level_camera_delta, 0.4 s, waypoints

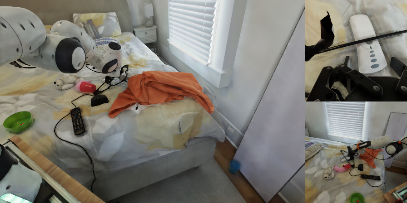R -323 531 1021, -29 85 44, 65 -17 74, 89. Camera 518, -5 58 81, 100 8 0

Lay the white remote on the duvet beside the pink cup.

R503500497499500500500
